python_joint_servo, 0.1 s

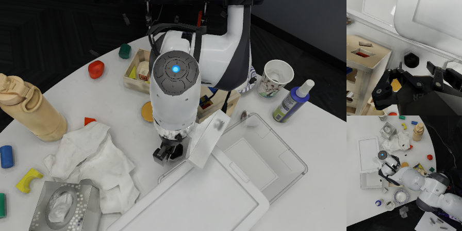R joints 7 61 -9 -82 13 143 112, 698 -13 70, 0 0 -100, 85 -52 0, 76. Camera 919 -13 704, -45 0 -89, -2 100 0
arm.servo_j([0.118, 1.069, -0.161, -1.438, 0.227, 2.497, 1.956])
arm.gripper.move(0.076)

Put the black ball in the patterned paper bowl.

arm.servo_j([0.102, 1.204, -0.151, -1.311, 0.236, 2.505, 1.961])
